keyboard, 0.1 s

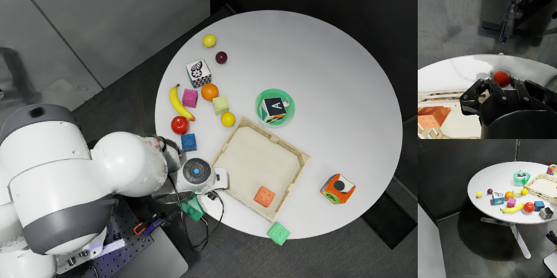R -38 1050 136, 0 100 0, -76 0 65, 44. Camera 1063, -1 95 30, 100 1 0

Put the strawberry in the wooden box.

> x41
